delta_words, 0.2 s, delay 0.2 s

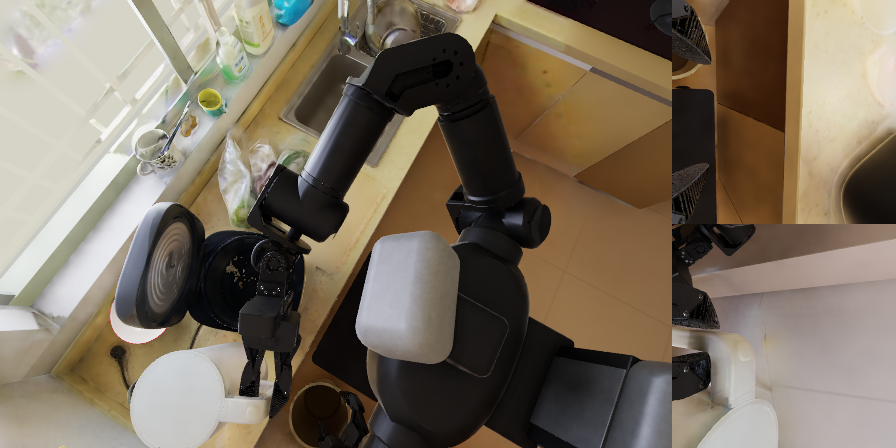R -118 603 -151, -13 33 -93, -99 -3 13, 21. L -19 1031 -246, -45 79 42, 55 -13 82, 92. Camera 1050, 0 97 26, 100 0 0

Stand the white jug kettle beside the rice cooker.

R left 2 down 11 near 26 tipaway 0 close 21 L right 0 tipaway 0
